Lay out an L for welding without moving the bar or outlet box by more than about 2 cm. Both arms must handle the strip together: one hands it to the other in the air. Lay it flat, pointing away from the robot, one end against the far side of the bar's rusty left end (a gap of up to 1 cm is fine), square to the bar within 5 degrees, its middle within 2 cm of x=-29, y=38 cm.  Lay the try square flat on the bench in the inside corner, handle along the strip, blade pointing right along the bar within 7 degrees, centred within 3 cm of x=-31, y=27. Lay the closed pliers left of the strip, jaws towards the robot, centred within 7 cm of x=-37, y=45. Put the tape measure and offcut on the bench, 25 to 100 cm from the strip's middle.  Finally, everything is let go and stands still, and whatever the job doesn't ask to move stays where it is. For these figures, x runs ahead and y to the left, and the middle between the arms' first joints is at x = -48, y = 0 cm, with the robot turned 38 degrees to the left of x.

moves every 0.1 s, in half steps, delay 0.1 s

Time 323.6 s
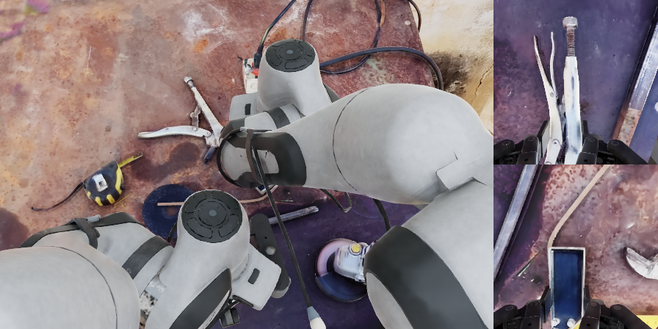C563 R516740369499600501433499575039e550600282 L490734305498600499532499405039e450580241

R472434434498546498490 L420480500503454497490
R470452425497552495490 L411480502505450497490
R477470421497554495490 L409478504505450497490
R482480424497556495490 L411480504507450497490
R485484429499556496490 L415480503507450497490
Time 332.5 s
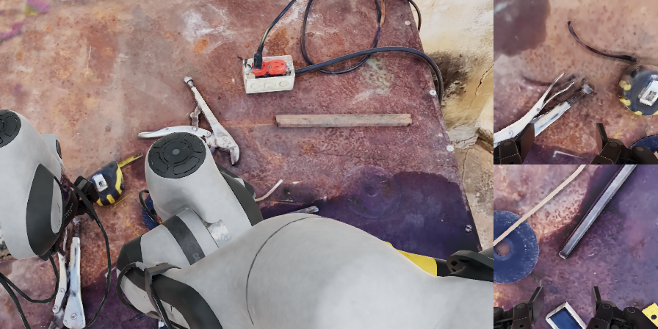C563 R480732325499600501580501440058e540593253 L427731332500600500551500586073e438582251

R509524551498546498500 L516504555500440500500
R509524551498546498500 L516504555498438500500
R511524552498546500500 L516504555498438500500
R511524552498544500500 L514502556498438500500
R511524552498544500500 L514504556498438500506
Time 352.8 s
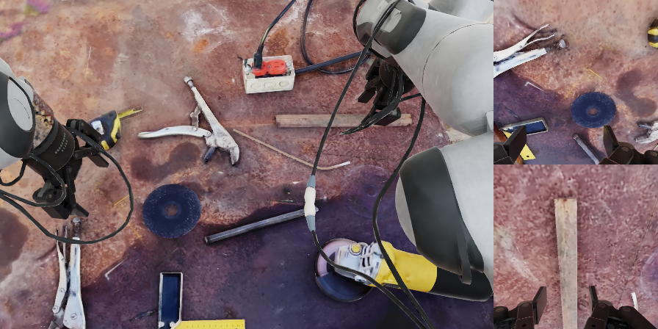C563 R560736399470595499502499400052e562611298 L441708341530595492523501597088e437580246

R490528500 L499502504
R491530504 L499500504
R496528509 L499500506
R497530512 L499498506
R499534514 L499498506
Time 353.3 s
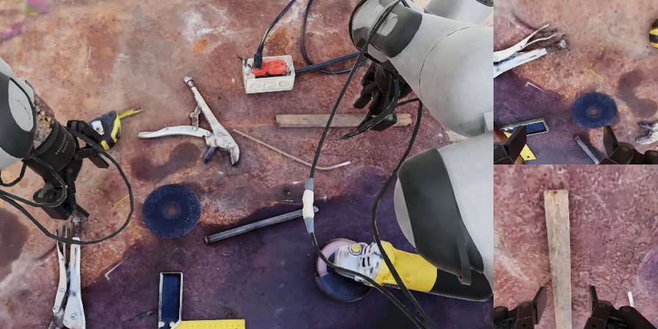C563 R558738397469595497503498400052e562611299 L441709341530595492523501597088e437580247

R499534514 L499500504
R498534516
R500530516
R502524517
R502520517
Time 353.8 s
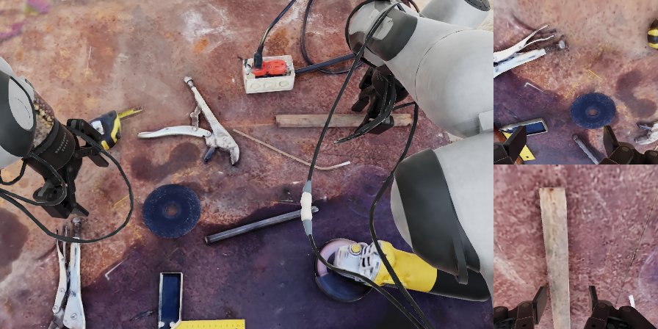C563 R557740397469595497503497400052e562612299 L440709342530595492523501597088e437581247

R502520517
R503518515
R501514513
R502508511
R500500508
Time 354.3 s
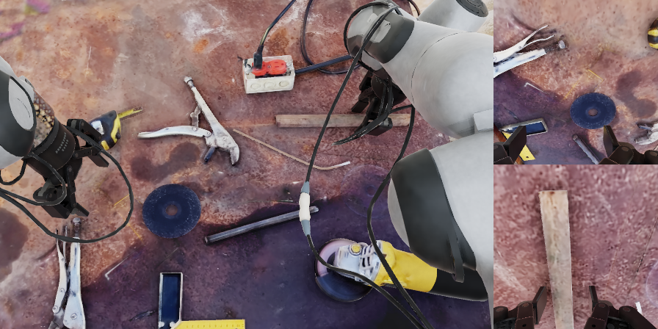C563 R558743398470595499501499400052e561613300 L440709342530595492523501597088e437581247

R499498506
R500496502
hold
hold
hold
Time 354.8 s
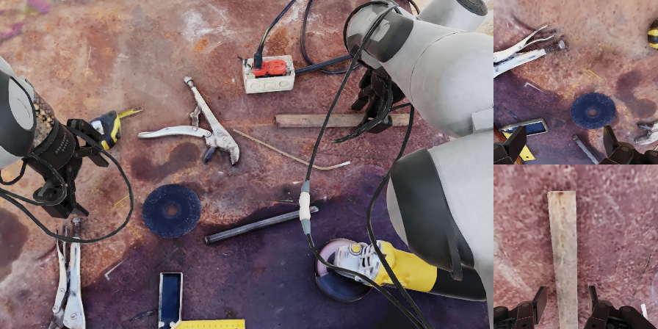C563 R558743399470595499501500400052e561614301 L440709342530595492523501597088e437581247

hold
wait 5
R499498496500500502460
R498498498500500502460
R499498496500500502460
R499498496500500502463
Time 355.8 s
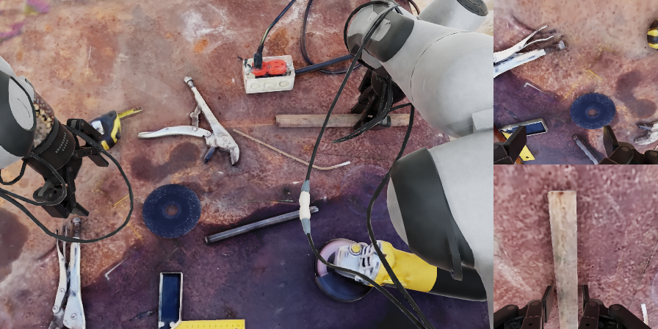C563 R558743399469595499501500400023e561614301 L440709342530595492523501597088e437581247

R499498496500500500477
R499498496500500500477
R499498496500500500477
R499498496
R499498496
R499498496
R499498496
R495470493 L512500503
R494440490 L525502508
R471432473500502500490 L537504510500498500495
R451430456500506500490 L546506513500498500495
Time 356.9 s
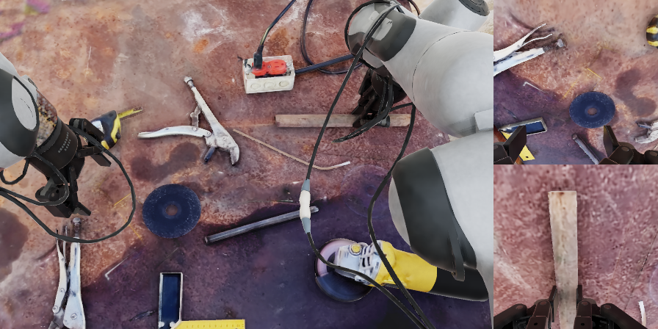C563 R557741399469595500502500400023e561612299 L442709342530595492524500597088e437581247

R438440439498508498490 L550508515498496500495
R433454432499512496490 L552508516498496500495
R435466432499512494490 L553508518
R437472432502514492490 L553508520
R459476454502512492490 L539506517
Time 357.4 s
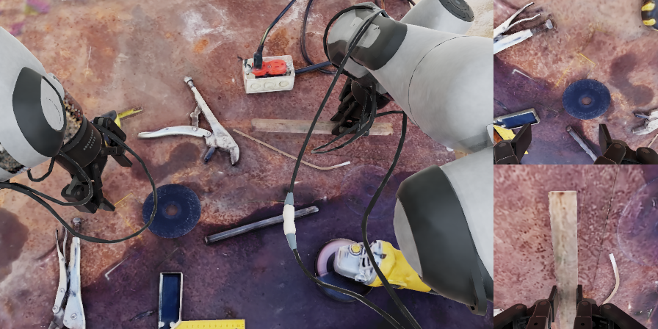C563 R542734387467594499498499400023e559603290 L452710344530595493525500597078e439581249

R459474456501512494490 L539506519
R454472457503512497490 L541506519
R447470453503514497490 L549506521
R458470466503512497490 L541506518
R452468460503512497490 L543506518498496502492
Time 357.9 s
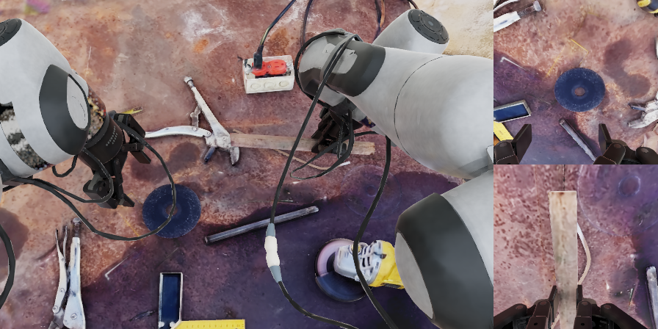C563 R532733377468595500493498400023e557598283 L459710346530595493525500597078e441582251

R448468459505512497490 L545506520498496502492
R441468454505514497490 L550506522498496500492
R455470465505510497490 L539506519
R451470462505512497490 L541508519
R447468461504512499490 L543508520
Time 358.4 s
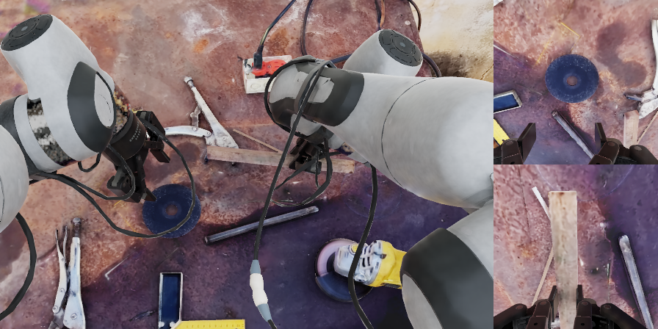C563 R522731367468595502489498401023e556594276 L466711349530595492525500597070e443583253

R438468455504514499490 L550506522
R452470469504512499490 L541506518
R448468466504512499490 L543506518498494500492
R447468463504512499490 L545506518498494500492
R438466457504514499490 L550506522498494500492
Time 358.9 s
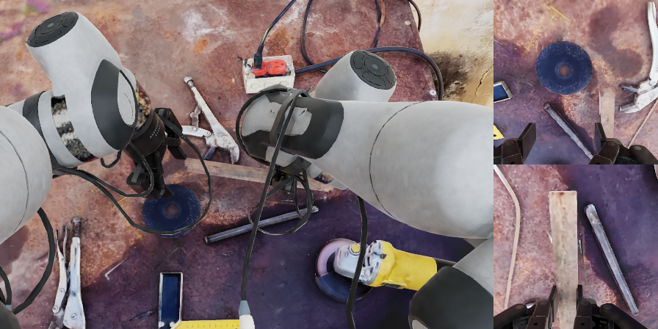C563 R512730359469595503484498401023e555591271 L473712351530595492525500597067e445584255

R453468471504510499490 L541506518
R451468471505510497490 L547506519
R453468471505510497490 L550508522
R465470482505510497490 L543506518
R477472493506508499490 L536524514
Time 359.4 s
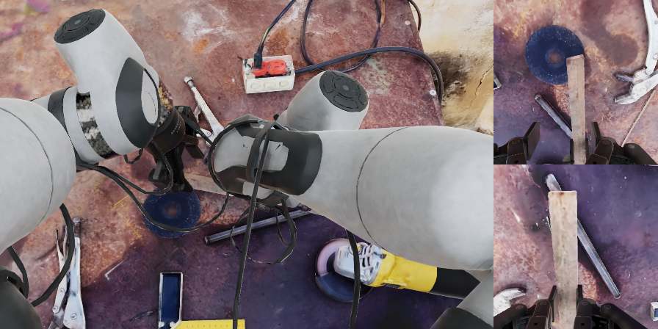C563 R502728350469595504479497402023e555589266 L481713353530595493525500597062e447585258

R490476506506506499490 L527538508
R499476514506504499490 L521546505
R500476516504504499490 L520546502
R498476518504504499490 L516534502
R498478516 L516526502
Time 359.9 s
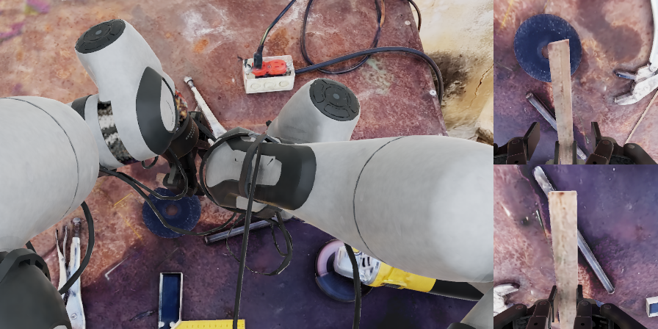C563 R501727349470595505478499402023e555588264 L484720353529595492524500597062e449587262

R499484512 L514520503
R500492508 L514518503
R501500504 L514518503
R502504500 L514520501
R500506500 L514520501
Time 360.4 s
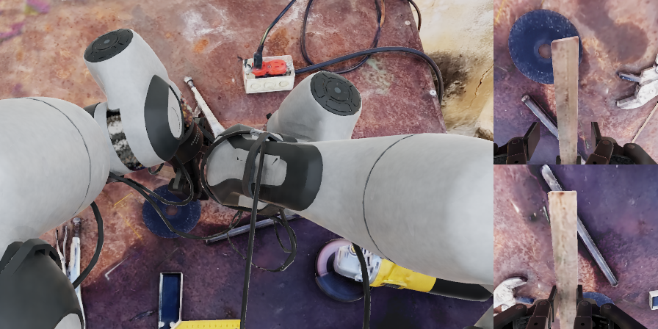C563 R500724350470595507477500403023e556587264 L485723353529595492523501597062e450588264

R500506500 L512514501
R500506500 L510510502
R500506500 L508504502
R500506500 L507502504
R500506500 L507500504
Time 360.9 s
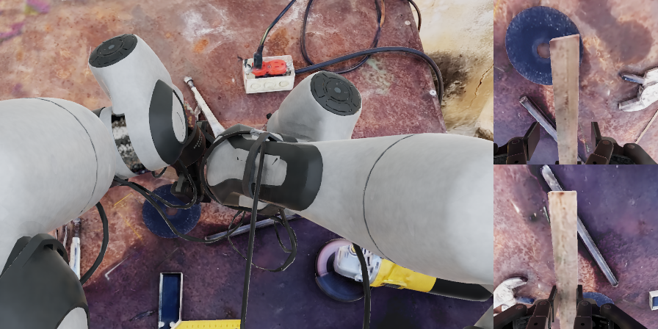C563 R500724350470595507477500403023e556587264 L486725353529595492523501597062e450589265

R500506500 L508500502
R500506500 L505500503
R500504500 L503502503
R500504502
R500504502
hold
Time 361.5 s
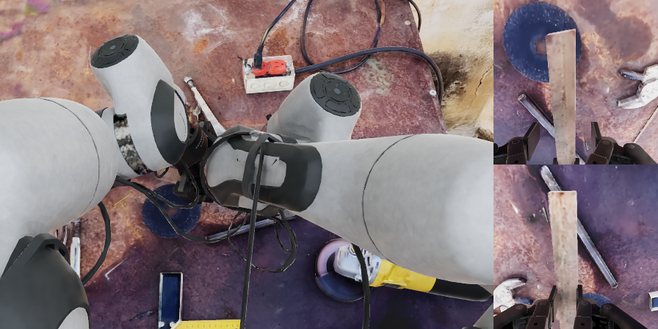C563 R501724350470595507477500403023e556587264 L487725353530595492523501597062e450589266

hold
hold
R497498503
R497498503
R497498503
